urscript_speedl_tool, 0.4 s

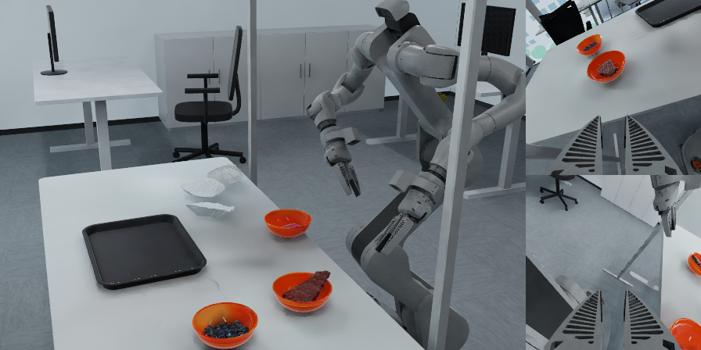R 300 748 1889, 28 69 -67, -69 -35 -64, 40. L 326 748 1474, -61 68 -40, -21 35 91, 40. Base. Camera 864, 0 34 94, 100 0 0

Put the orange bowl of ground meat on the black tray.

speedl(in_tool([0.000, 0.000, 0.000, 0.00, 0.00, 0.00]), a=5) # right
rq_move(169) # right
speedl(in_tool([0.000, 0.000, 0.000, 0.00, 0.00, 0.00]), a=5) # left
rq_move(168) # left
set_base([0.049, -0.003, -0.030])
